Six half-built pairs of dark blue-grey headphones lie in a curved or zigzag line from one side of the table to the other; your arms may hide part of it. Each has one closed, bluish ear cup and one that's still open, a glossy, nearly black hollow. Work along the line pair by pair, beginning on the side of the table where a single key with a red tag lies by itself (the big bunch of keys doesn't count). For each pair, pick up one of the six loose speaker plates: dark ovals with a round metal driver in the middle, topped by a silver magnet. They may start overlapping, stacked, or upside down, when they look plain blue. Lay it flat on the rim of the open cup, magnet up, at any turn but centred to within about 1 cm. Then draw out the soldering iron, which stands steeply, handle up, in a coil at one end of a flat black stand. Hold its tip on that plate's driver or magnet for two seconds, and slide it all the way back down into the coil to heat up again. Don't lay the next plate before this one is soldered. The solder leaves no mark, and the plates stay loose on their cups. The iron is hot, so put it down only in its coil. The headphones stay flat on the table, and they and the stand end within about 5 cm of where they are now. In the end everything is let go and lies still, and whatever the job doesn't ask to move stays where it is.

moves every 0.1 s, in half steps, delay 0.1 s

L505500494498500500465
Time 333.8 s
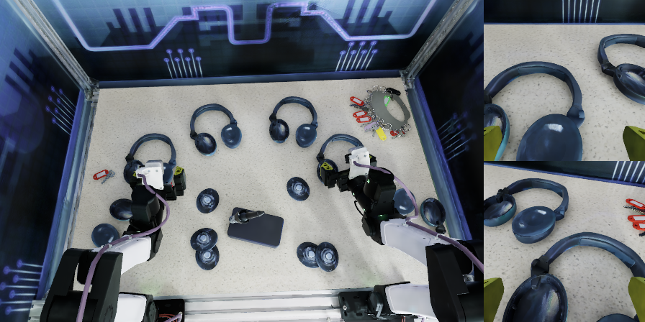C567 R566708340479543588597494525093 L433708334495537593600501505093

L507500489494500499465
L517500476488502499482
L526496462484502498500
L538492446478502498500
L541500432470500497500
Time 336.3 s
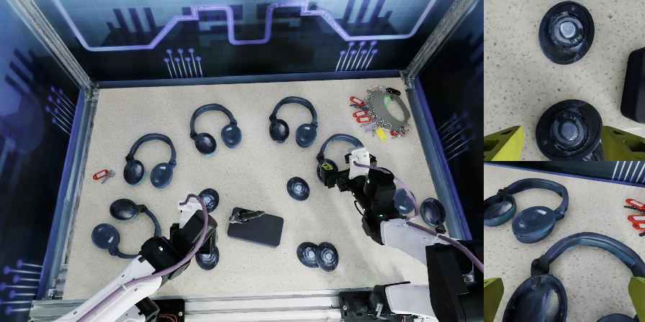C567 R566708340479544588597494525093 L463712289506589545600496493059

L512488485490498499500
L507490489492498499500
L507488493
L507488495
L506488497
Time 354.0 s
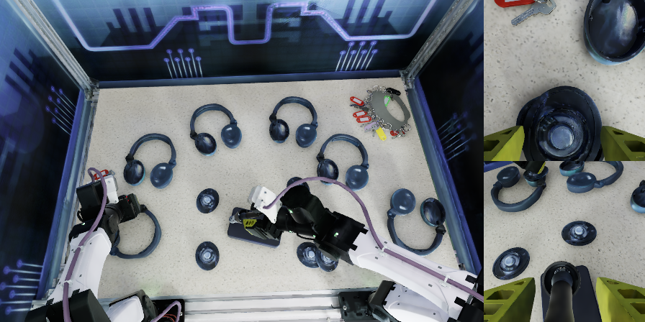C567 R497691295423557528539508592034 L404718309483586548594500534058

R502498498500500500477 L500478504504500502500
R506496501500500500485 L499464506506500503500
R510486499500500500485 L492444497508498503500
R514478499500500500485 L487432487506496503500
R521464496 L473430465500494500500
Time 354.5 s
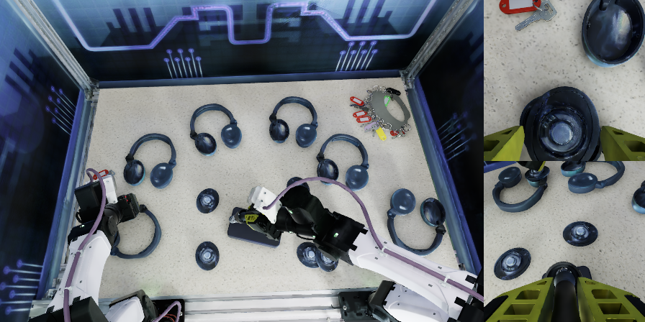C567 R496690295422557527538508592016 L403715308482585550594500535058

R525450493 L465436448496492498500
R525450493 L473456449492494497500
R531440493 L478472439488494495500
R537432494 L475478433488496495500
R533442493 L478480445490496495500
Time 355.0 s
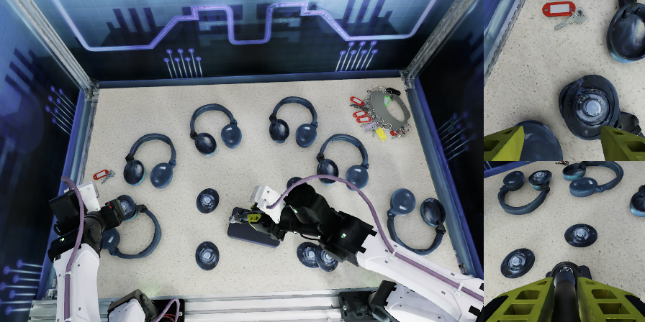C567 R498685294422557527538508592016 L396707299478585548591500541058

R537430490 L486478460494500497500
R544428486 L495480473496502498500
R550416485 L498478484
R552404483 L497478490
R542432482 L502480498
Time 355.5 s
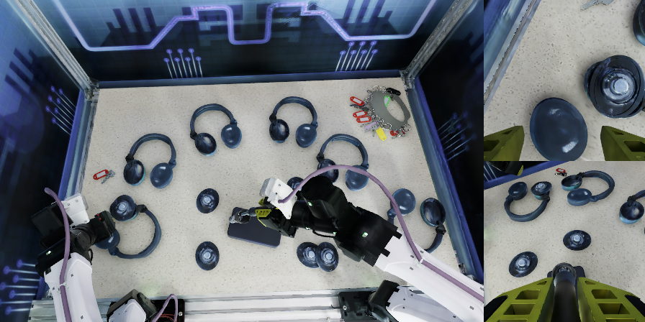C567 R503672294422555528538507592016 L393706292478587544590500544058

R530444483 L502480500
R520452482496498496490 L500480502
R493450487 L500480502
R471452493500498500490 L500480502
R444476498500500500490 L500488500
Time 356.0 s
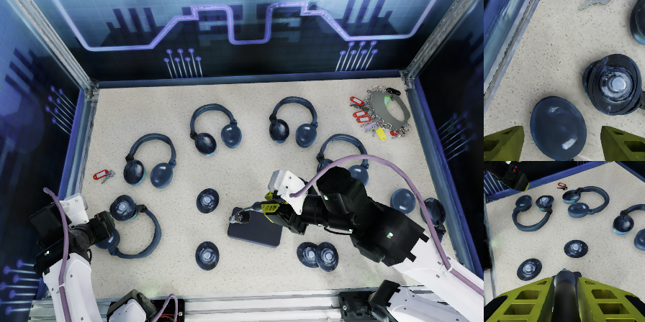C567 R504658293420553528537506593016 L393705292479587544590500544058

R431498503500502500490 L500496498
R436500511502506502490 L500500498
R429488521505508509490
R423476526509510513490
R413472527510510515490
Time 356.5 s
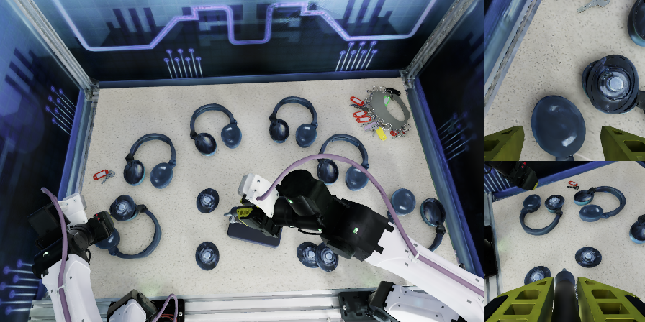C567 R490662291421556524534507594016 L393704291479587544590500544058

R437472524511508513490
R437476526510510515490
R433478527510508515490
R415482527510508517490
R433482523508508515490
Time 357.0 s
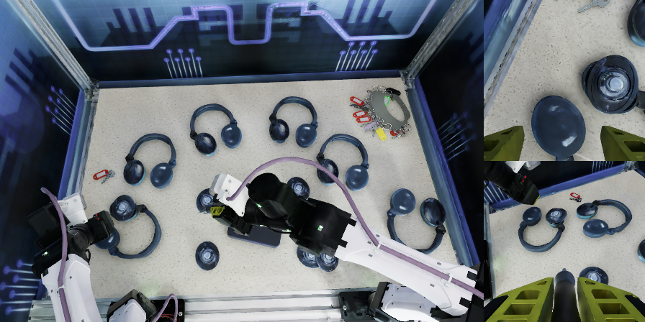C567 R476664293419553525533506594016 L393704292479587544590500544058

R433482521508508515490
R429478525510508515490
R413480527510506517490
R433482523508506515490
R435488521509508513490
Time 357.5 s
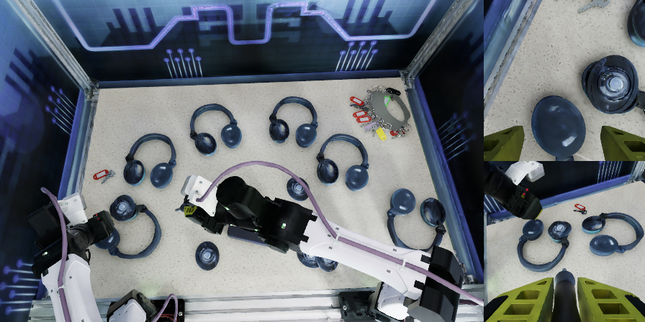C567 R461668295417550526532504595016 L393704292479587544590500544058

R431484523508508515490
R413484523510508517490
R433486521508506515490
R433490521507506513490
R429488523507508513490
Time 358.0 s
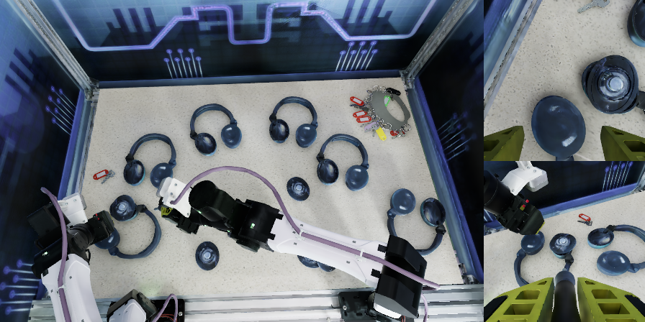C567 R448672296416547527532503595016 L393704292479587544590500544058

R413486525508508517490
R436490517507506513490
R438498518507506511490
R433498521507506511490
R423496524507508513490
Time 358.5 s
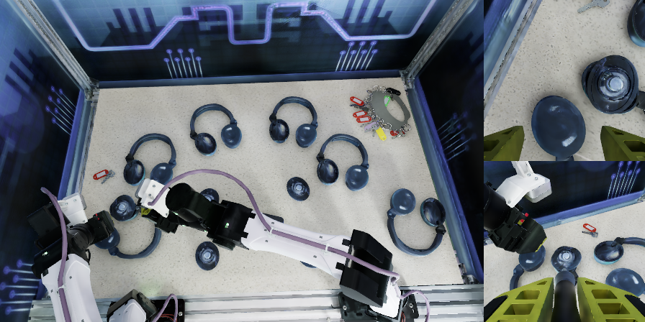C567 R434675297414543528531502595016 L393704292479587544590500544058

R425510520507506511490
R436520517505506509490
R448516517505506509490
R460512516503506506490
R470506515503506506490
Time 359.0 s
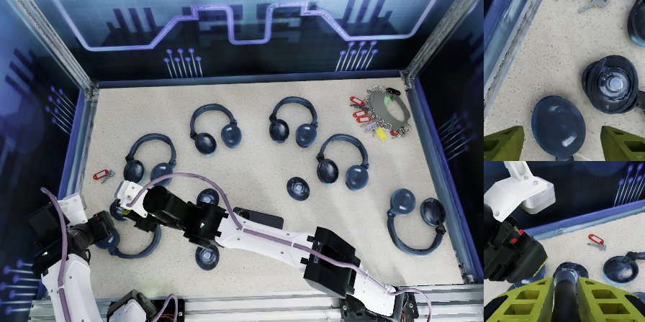C567 R421682299413540528531501595016 L393704292479587544590500544058

R474500515503506506490
R480500514503506506490
R487502513504508504490
R491506511504506504490
R493506511504506504490
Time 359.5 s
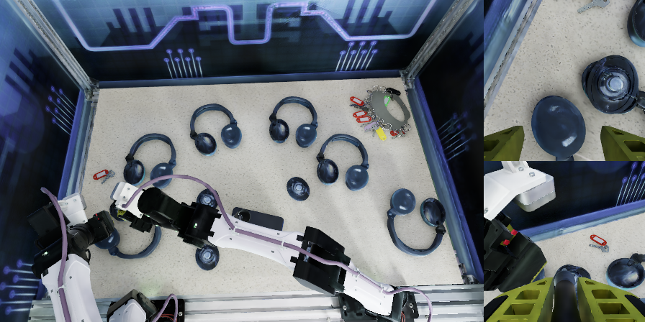C567 R418685300413540528531500595016 L393704292479587544590500544058

R493506511504506504490
R495510512502506502490
R497514510502506502490
R497514510502506502490
R497510510502506502490
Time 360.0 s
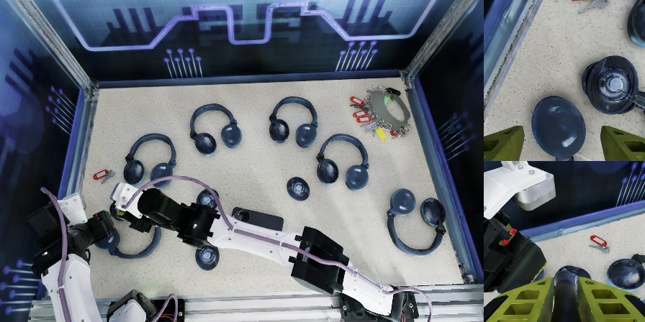C567 R417686300413539529531500595016 L393704292479587545590500544058

R499514510502506500490
R499516508
R499516508
R499516508
R499514508
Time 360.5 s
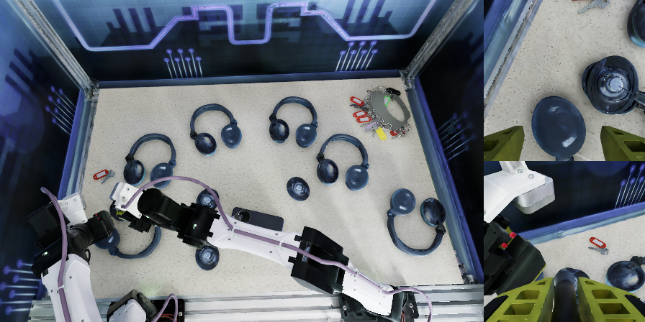C567 R417686300412538530532500595016 L393704292479587545590500544058

R499512506
R502506504
hold
hold
hold
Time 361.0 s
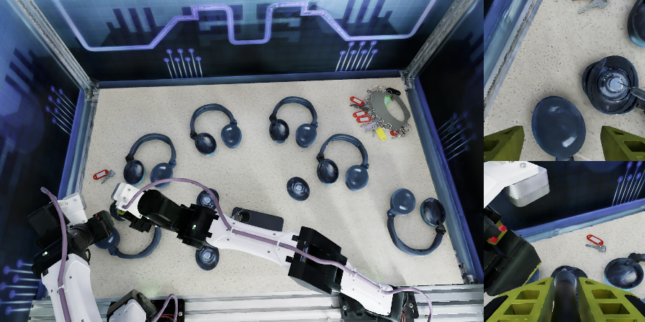C567 R417688301413539531534499594016 L393704292479587545590500544058

R500496500
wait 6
R502502500
R502508502498500498490
R504518502496500496490
R506524505497500494490
R508530505497500494490
R508530505497500492490
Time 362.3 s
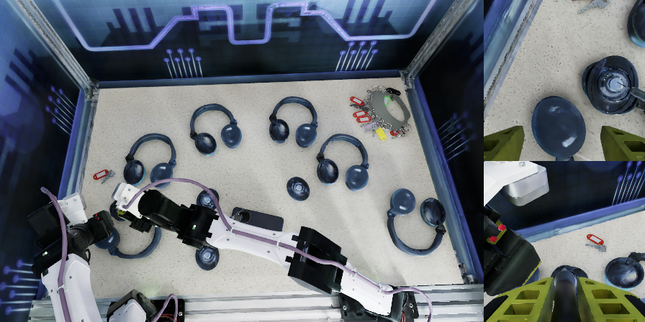C567 R417688301413539532534500594016 L393704292479587545590500544058

R508534505497500492490
R508532505497500492490
R508536503495500489490
R508538503495500489490
R508538503495500489490
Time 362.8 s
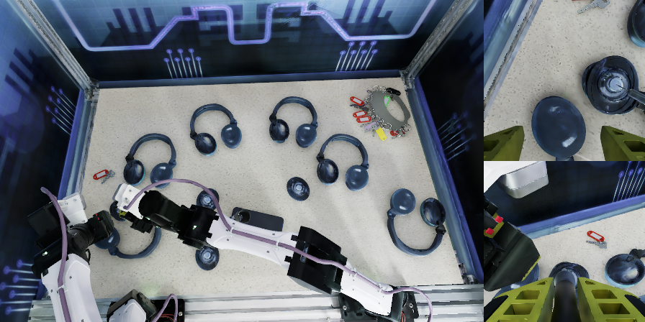C567 R417690301414540531534500594016 L393704292479587545590500544058

R510538503495500489490
R510534503497500490490
R510534503497500490490
R508530505497500492490
R508528505497500492490
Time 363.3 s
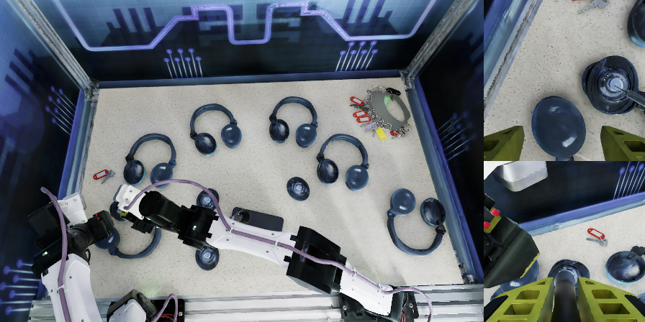C567 R417691301414541531534500594016 L393704292479587545590500544058

R506526503497500492490
R506524499497498492490
R504516498499498494490
R502508498
R502504500
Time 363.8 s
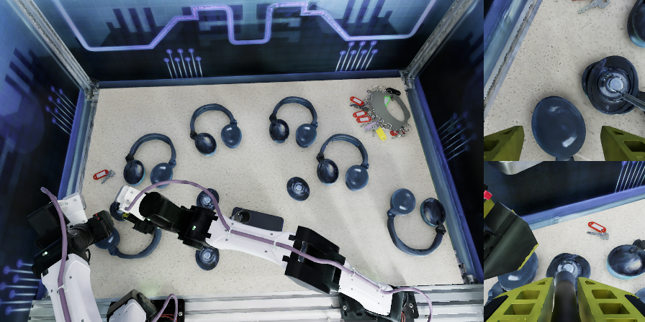C567 R418694301415544531534500594016 L393704292479587545590500544058

R502504500
R502504500
R502504500
hold
hold
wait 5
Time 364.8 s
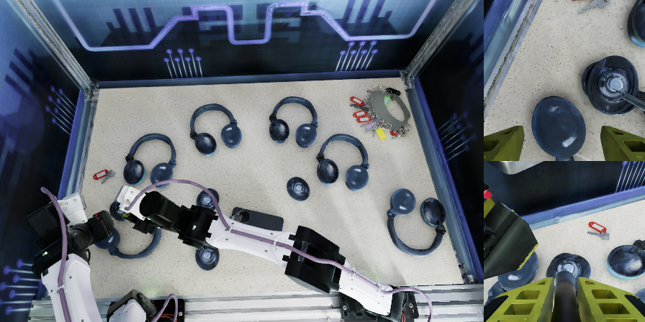C567 R418694301415544530533500594016 L393704292479587545590500544058

R500500500
R500498500
hold
hold
hold
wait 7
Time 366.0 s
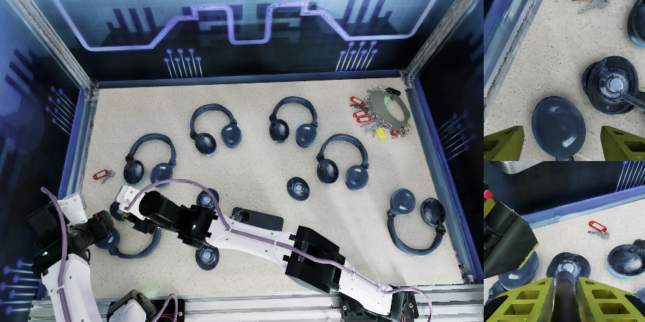C567 R418694300416544530533500594016 L393704292479587545590500544058

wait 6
R496490502501500506490
R494480501503500508490
R492472503505500511490
R490462503505500515490
R490462503505500515490
R490462503505500515490
R490464503505500515490
R490464503505500515490
R492464503505500515490
R492464503505500513490
R492462503505500513490
R496462502503500508490
R506452501501500506490
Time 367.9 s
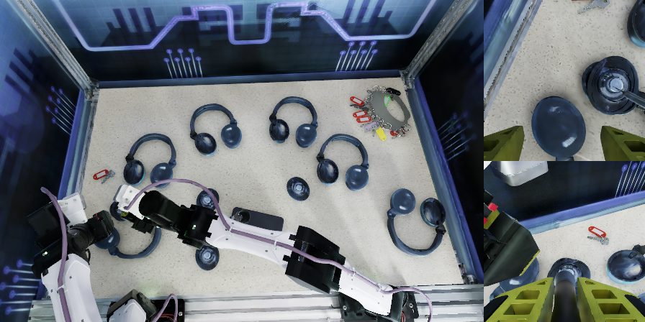C567 R417692301414542530533500594016 L393704292479587545590500544058

R516440498
R539422496500502502490
R561404494
R583390493498502500490
R593384492498502500490
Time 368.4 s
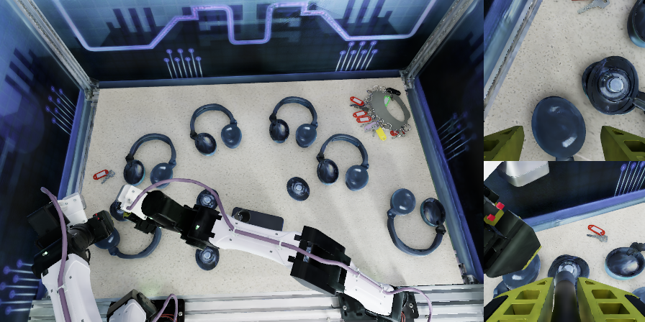C567 R421689300415543530533500594016 L393704292479587545590500544058

R591398491
R596424488496502496490
R598446486493502491490
R602456485493502489490
R584460487493500491490
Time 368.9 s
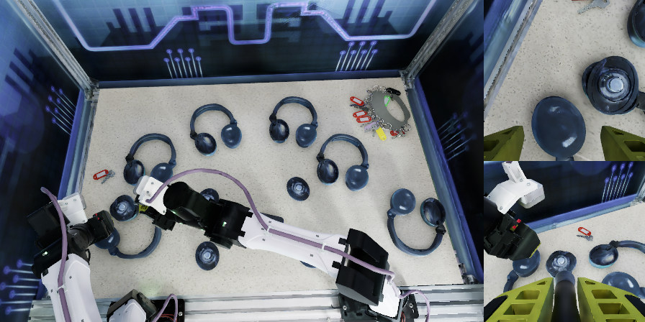C567 R436675299415543531534501594016 L393704292479587545590500544058

R588456487495500491490
R592454483495500491490
R607458481493500489490
R588460483495500491490
R590460483495500493490
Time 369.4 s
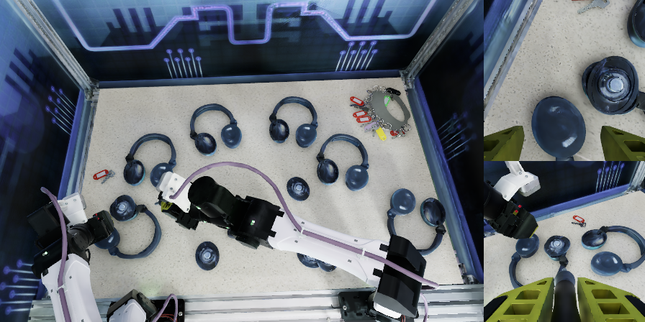C567 R450668298417547530535503594016 L393704292479587545590500544058

R593468479495500491490
R607476477493500487490
R591474479495500489490
R591472479495500489490
R597478478495498489490
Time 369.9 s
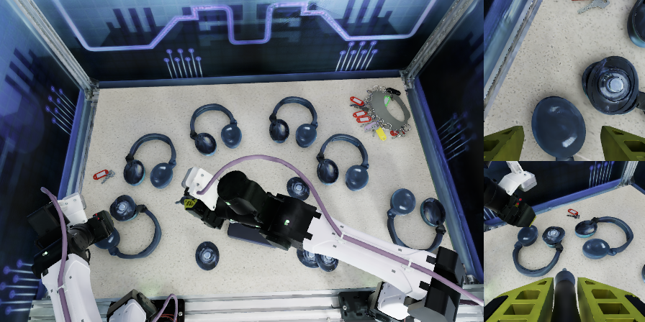C567 R464662297418549530537504593016 L393704292479587545590500544058

R609486475493498487490
R593488478493498487490
R593486476495498489490
R595492472493498487490
R610498471492498485490
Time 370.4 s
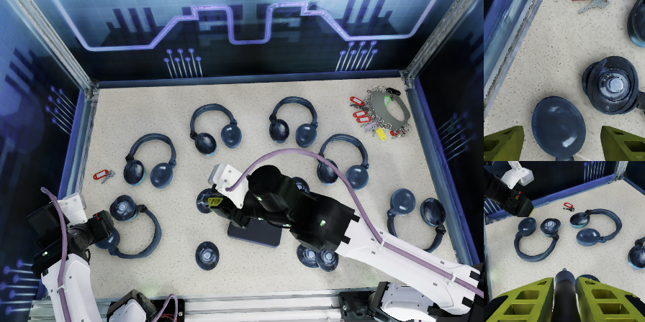C567 R479657296420551530537505593016 L393704292479587545590500544058

R593496472493498487490
R594502470493496487490
R598514468491496487490
R596522470492496485490
R590528469491496487490
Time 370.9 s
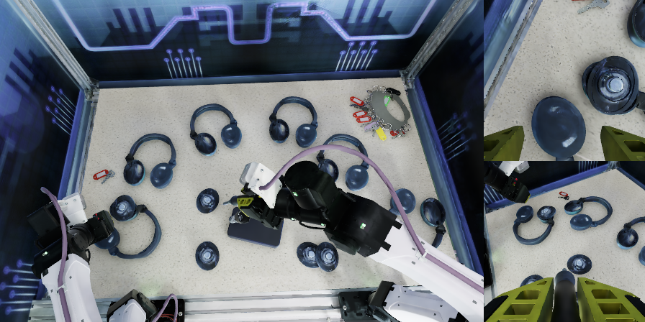C567 R494655295422555530539506592016 L393704292479587545590500544058

R574532467493496489490
R557534470493496489490
R543538474493496489490
R531536477495496491490
R528536479495496493490
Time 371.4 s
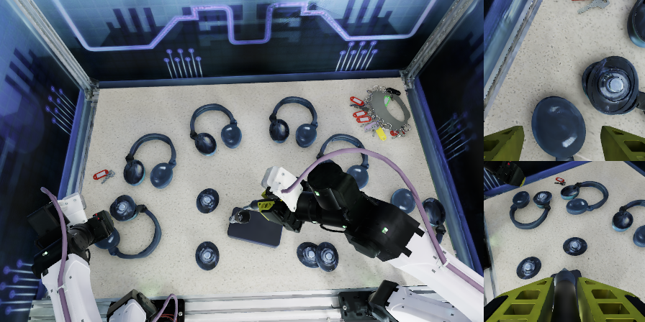C567 R504659294424559528539507592016 L393704292479587545590500544058

R520528482496496496490
R514516485
R507510487
R505508488
R503504490
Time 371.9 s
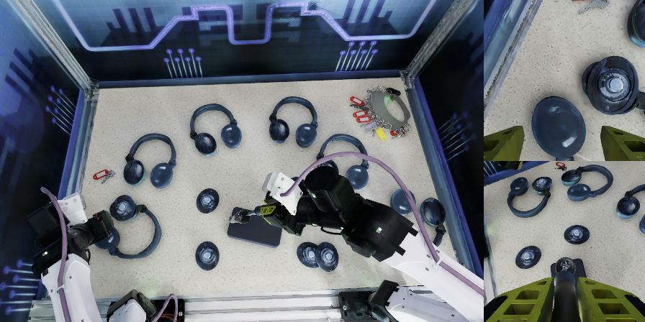C567 R505666293426562526539508592016 L393704292479587545590500544058

R501502490
R501502490
R501502490
R503502488
R505500488
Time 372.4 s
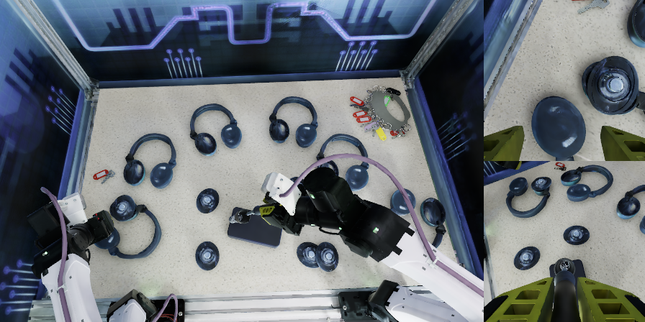C567 R505667293426562526539508592016 L393704292479587545590500544058

R505500488
R505500488
R505498488
R507496491
R505494492
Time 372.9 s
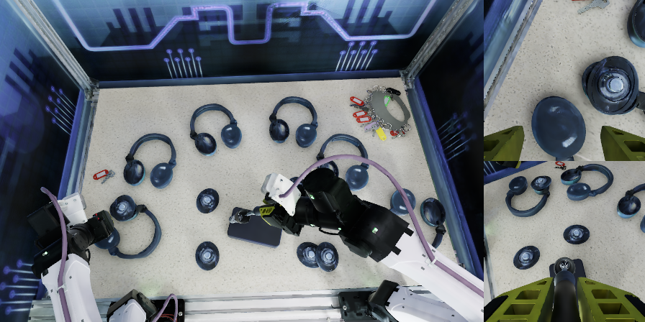C567 R505668293426562526539508592016 L393704292479587545590500544058

R505494492
R503498494
hold
hold
R500504498
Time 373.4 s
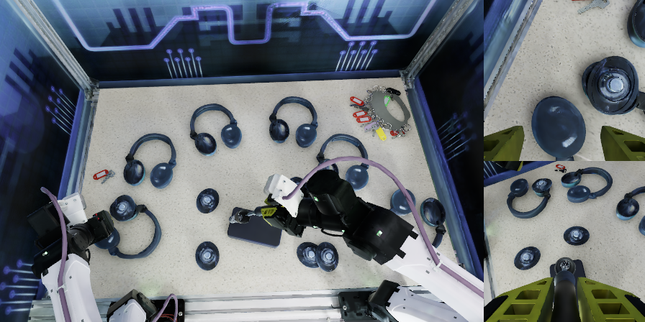C567 R505667293425561527539507592016 L393704292479587545590500544058

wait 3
R498506500
R496510500
R492518501
R486524503
R481528508
R477528512
R476530516
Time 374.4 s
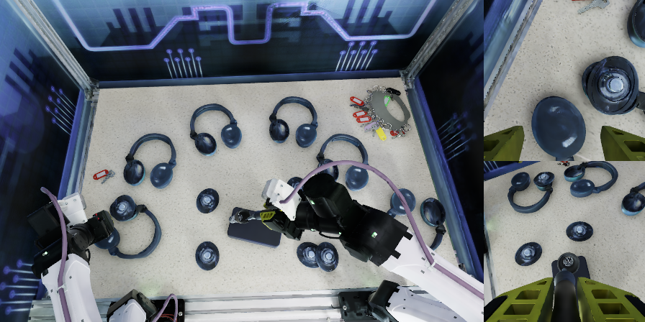C567 R505671291425562525537508592016 L393704292479587545590500544058

R474532517
R478528518
R482520518
R486512517502506502490
R488508517502506502490
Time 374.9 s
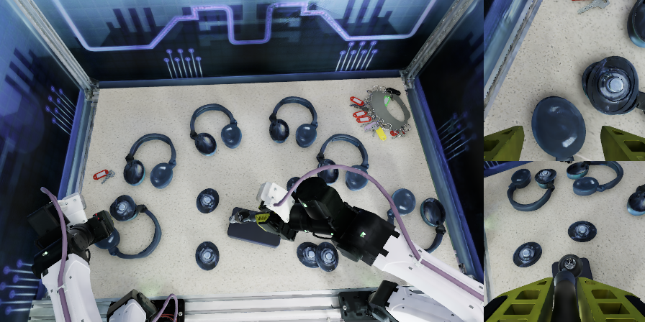C567 R502675291425561524536508593016 L393704292479587545590500544058

R490508515500506500490
R492508515500508500490
R492510515500506500490
R494510515498506498490
R495512514498506498490
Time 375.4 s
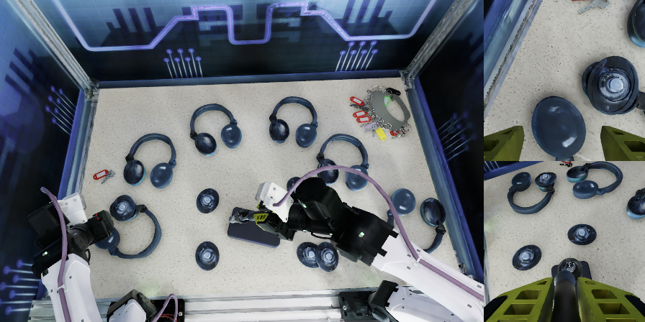C567 R501676292424560524536507593016 L393704292479587545590500544058

R497510512500506498490
R495508510
R491514507
R487524505
R487530507
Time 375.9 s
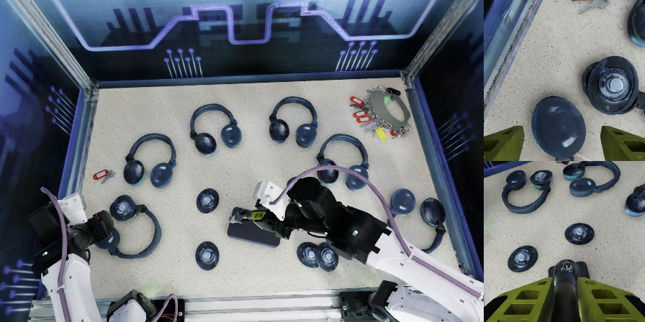C567 R500678293425561526538507592016 L393704292479587545590500544058

R485532508
R483528510
R485520508
R487516509
R489512507
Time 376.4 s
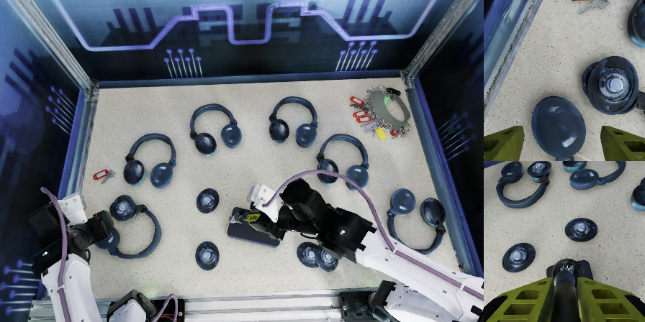C567 R498685294426562525538508592016 L393704292479587545590500544058

R489514507
R489516505
R491514505
R493512505
R493514507
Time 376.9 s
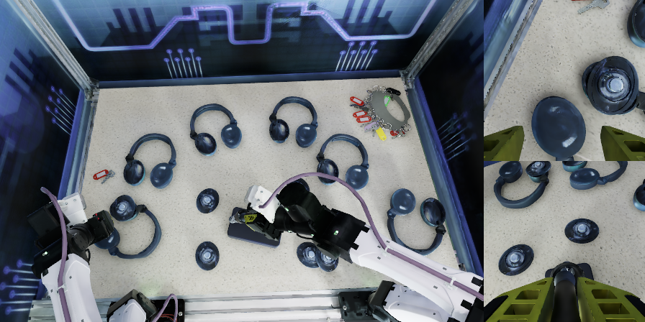C567 R496688294425561526538507592016 L393704292479587545590500544059

R493510505
R496508504
hold
hold
hold
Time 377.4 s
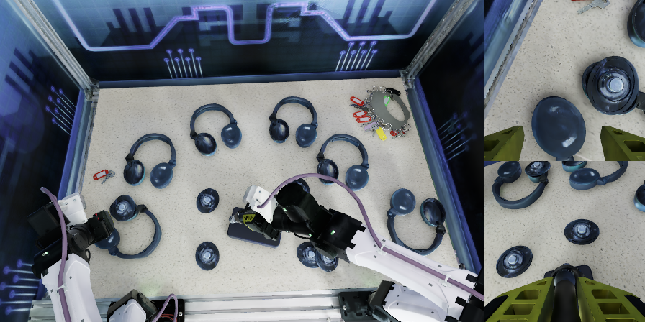C567 R495689295425561526538507592016 L393704292479587545590500544059

hold
hold
R500502500498500500529 L508502499498502500500
R500502500500500500529 L518504498498506500500
R500500500500500500523 L539506492498510500500
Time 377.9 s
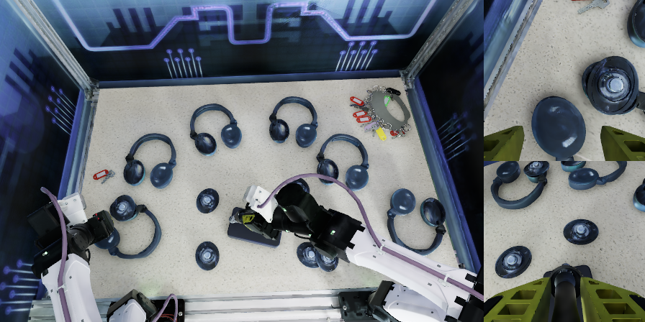C567 R495689295425561527538507592032 L393704292479587545590500543059

L560508486496516500500
R504504498 L581514474494520499500
R504506498 L592524463490520497500
R504508498 L581528460486516497500
R506506499 L579530458484514496500
